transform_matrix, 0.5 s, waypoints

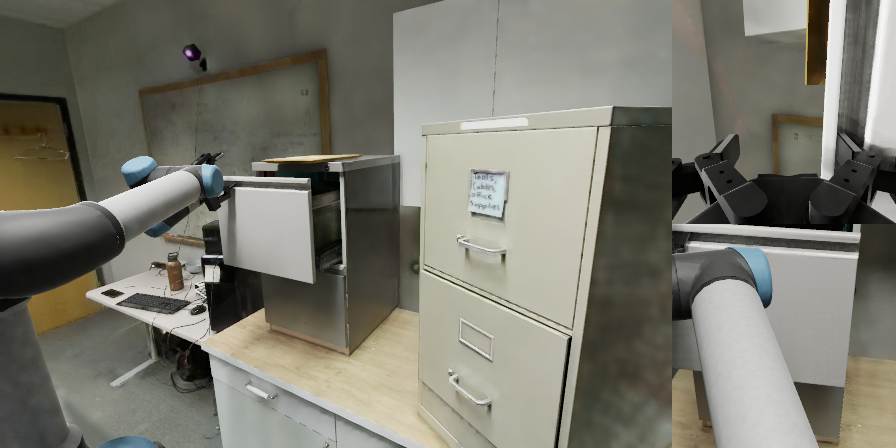R 534 302 675, 91 1 41, 41 0 -91, 85. Camera -183 -561 739, 81 54 -23, 54 -84 -4
matrix: 0.009 0.411 0.911 0.534 -1.000 0.000 0.010 0.302 0.004 -0.912 0.411 0.675; gripper: 0.085

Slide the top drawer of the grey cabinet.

matrix: 0.012 0.419 0.908 0.487 -1.000 0.003 0.012 0.302 0.003 -0.908 0.419 0.677
